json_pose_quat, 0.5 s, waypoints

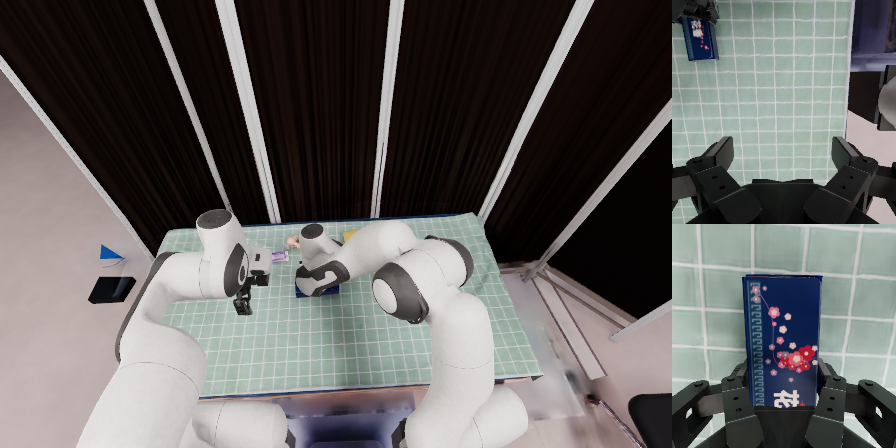R 500 80 38, -1 0 -100, -100 -9 1, 50. L 323 250 302, -2 -1 -100, -100 -1 2, 85. Camera -116 9 1125, 65 0 -76, -2 -100 -2
{"right": {"position": [0.500, 0.080, 0.038], "rotation": [0.002, 0.737, -0.675, -0.006], "gripper": 0.050}, "left": {"position": [0.323, 0.250, 0.302], "rotation": [0.011, 0.711, -0.703, -0.002], "gripper": 0.085}}

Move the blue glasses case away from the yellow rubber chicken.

{"right": {"position": [0.500, 0.081, 0.026], "rotation": [0.003, 0.737, -0.676, -0.002], "gripper": 0.010}}
